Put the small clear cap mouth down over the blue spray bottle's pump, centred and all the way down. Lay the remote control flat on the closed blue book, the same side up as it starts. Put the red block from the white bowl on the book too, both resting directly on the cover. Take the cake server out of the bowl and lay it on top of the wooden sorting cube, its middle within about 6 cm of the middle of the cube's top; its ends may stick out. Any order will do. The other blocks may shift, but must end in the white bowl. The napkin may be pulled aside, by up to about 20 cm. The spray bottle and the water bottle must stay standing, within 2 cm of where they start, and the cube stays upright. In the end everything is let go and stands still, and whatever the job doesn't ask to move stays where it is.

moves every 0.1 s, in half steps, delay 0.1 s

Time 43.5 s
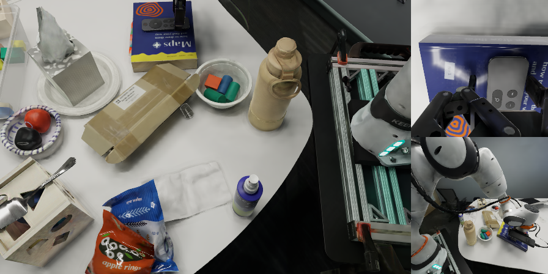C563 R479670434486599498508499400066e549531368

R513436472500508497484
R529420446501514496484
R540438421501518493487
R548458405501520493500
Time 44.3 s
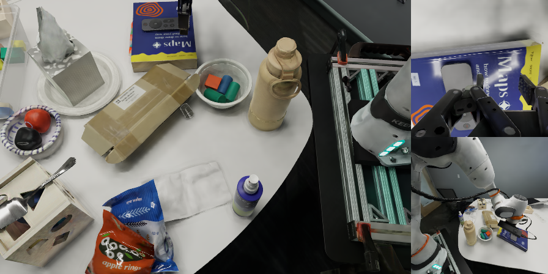C563 R486659416492600497495497400050e558519358

R541494432505520497500
R531494445507516498500
R530492442506516499500
R533490439506518499500
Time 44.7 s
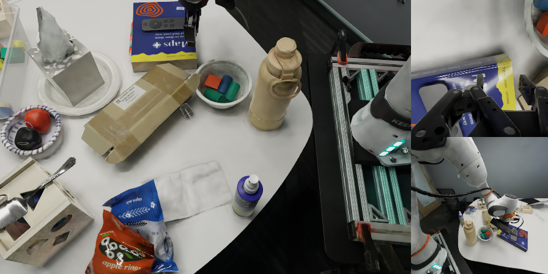C563 R492659406495600497486497401050e562515353

R536490431507520498500
R526490446506516499500
R522490448504516501500
R520490457504514501500
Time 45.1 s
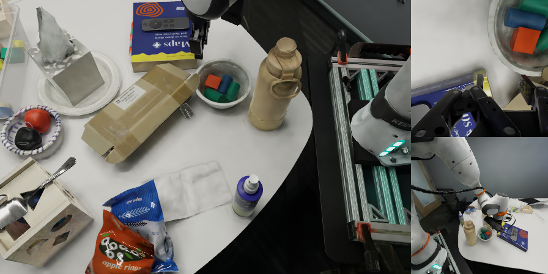C563 R498659395499600498478497403050e567512349

R518492463506514502500
R514492467506512502500
R509494474506510502500
R503494484505506504500
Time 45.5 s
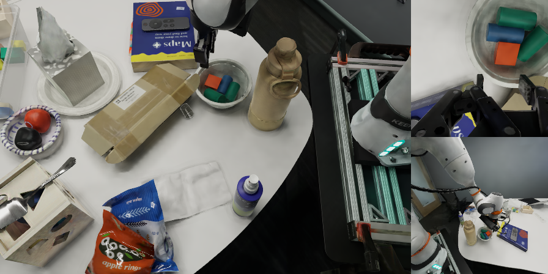C563 R502658387501600498471498404050e571510347

R499494492505506504500
R497494495506506505500
R497496495506506505500
R495496493505504504500
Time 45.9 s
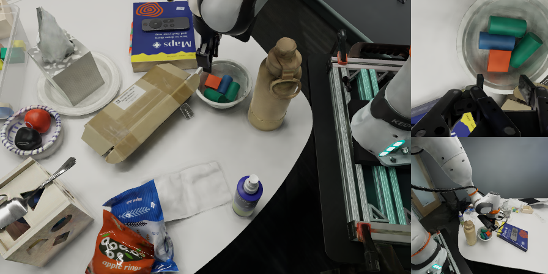C563 R504658384502600498468498405050e573509347

R496496492505504504500
R495496496505504504500
R493496502505502504500
R491496505503502505500
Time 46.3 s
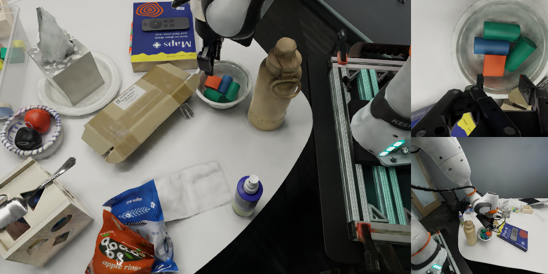C563 R505658381502600498467499406050e574508346

R488496508505502507500
R487496510505502507500
R487496510505500507500
R491498508
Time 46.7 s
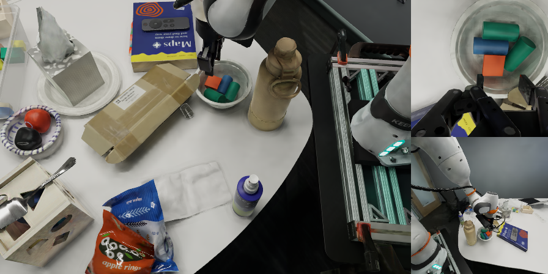C563 R505658382501600498466499406050e575508346

R493498505
R497500503
hold
hold
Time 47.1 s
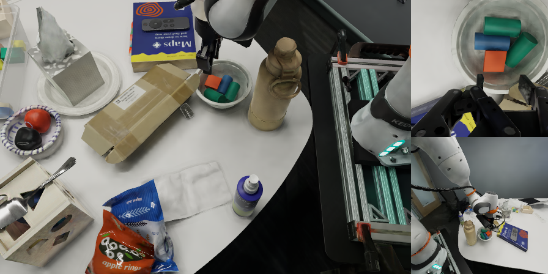C563 R504657382500600500466500406050e575508346

hold
R502504501495502496495
R503508500491504492495
R507516498482508487500
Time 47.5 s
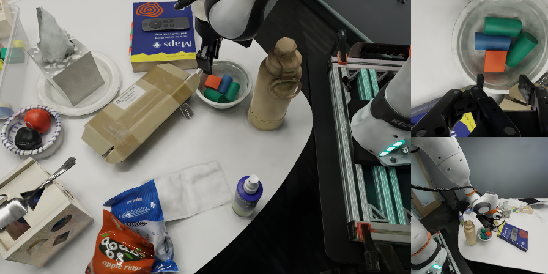C563 R504657382500600500466500406047e575508346

R510524498473510483500
R507530504465512479500
R505534504464512478500
R500538503462510476500
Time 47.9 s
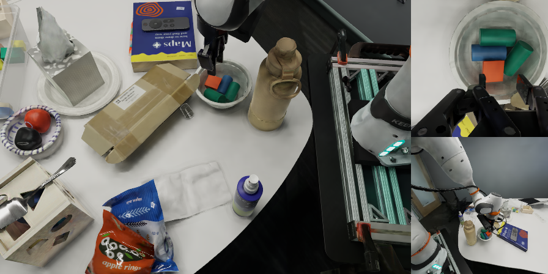C563 R507659382506599489460492409045e572509347

R497540497462510476500
R494542495464508481500
R490540494470506486500
R488536493475504489500
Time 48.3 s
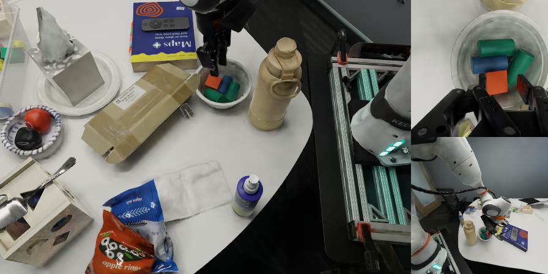C563 R509663382515595474452483414045e564513350

R486532491482502493500
R486528488485500496500
R486528488487500497500
R487526487487500500500
